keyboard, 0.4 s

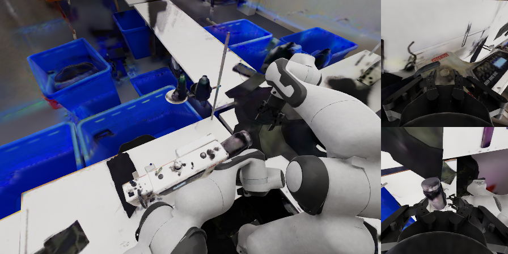R 368 631 470, -24 91 -33, 32 -25 -91, 85. L 162 869 289, -66 70 27, -75 -55 -37, 44. Camera 1004, 0 81 58, 100 0 0

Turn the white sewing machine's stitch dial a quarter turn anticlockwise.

L> a1 x1
